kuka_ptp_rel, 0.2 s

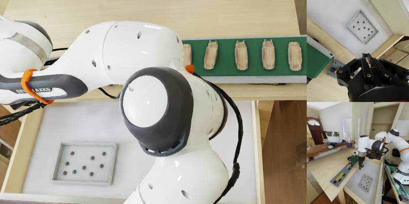R joints -60 60 91 -121 -63 106 30, 519 178 64, 0 4 -100, -46 89 4, 14. Camera -48 -193 848, 52 6 -85, -17 -97 -17

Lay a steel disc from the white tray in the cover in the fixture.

PTP_REL {A1 7.60, A2 -0.94, A3 -5.94, A4 12.19, A5 1.61, A6 -1.17, A7 6.65}
GRIP(3.1)
